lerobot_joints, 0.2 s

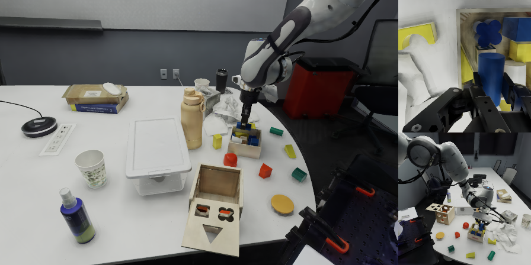R joints -30 51 11 -100 -12 149 -45, 597 -205 96, -2 4 -100, -52 85 5, 29. Camera 180 496 611, 57 -59 -58, -70 -72 4
{"j1.pos": -30.3, "j2.pos": 51.5, "j3.pos": 10.7, "j4.pos": -100.5, "j5.pos": -12.3, "j6.pos": 149.2, "j7.pos": -45.4, "grip.pos": 33}

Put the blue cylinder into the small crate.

{"j1.pos": -30.8, "j2.pos": 52.3, "j3.pos": 11.6, "j4.pos": -98.5, "j5.pos": -12.0, "j6.pos": 147.0, "j7.pos": -46.9, "grip.pos": 0}
